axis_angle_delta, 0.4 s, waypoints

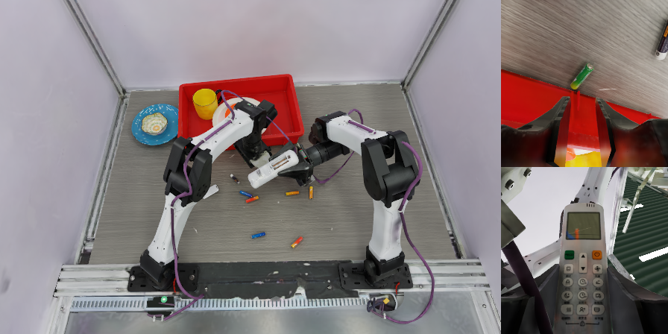R 248 -32 216, -40 91 -10, -92 -40 0, 47. L 402 61 53, 3 2 -100, -57 82 0, 28. Camera -176 18 947, 50 3 -86, -1 -100 -4

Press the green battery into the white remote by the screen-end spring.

right position: 0.0 0.0 0.0; rotation: 0.36 -0.93 -0.02 0.1; gripper: 3.6
left position: -0.4 0.4 -2.3; rotation: 0.56 -0.81 -0.16 6.5; gripper: 2.8
